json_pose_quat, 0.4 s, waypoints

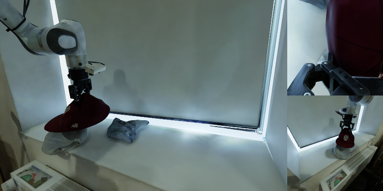R 602 20 195, 9 8 -99, -98 -15 -10, 76. Camera 69 -460 362, 92 31 -23, 30 -95 -7
{"arm": {"position": [0.602, 0.020, 0.195], "rotation": [0.061, -0.757, 0.651, -0.006], "gripper": 0.076}}

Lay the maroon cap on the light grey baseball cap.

{"arm": {"position": [0.583, 0.101, 0.182], "rotation": [0.104, -0.704, 0.703, 0.010], "gripper": 0.036}}
